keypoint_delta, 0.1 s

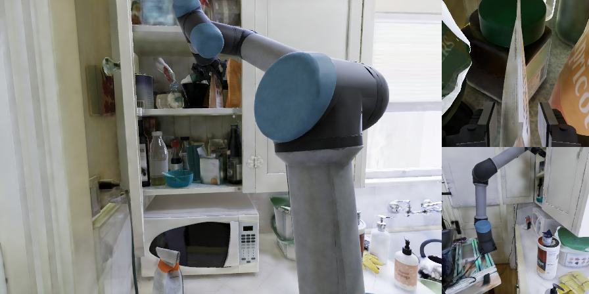R -19 -151 883, 26 57 78, 95 0 -31, 30. Camera 609, 0 11 99, 100 1 0

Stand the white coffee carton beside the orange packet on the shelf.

R487497462504499499496499502
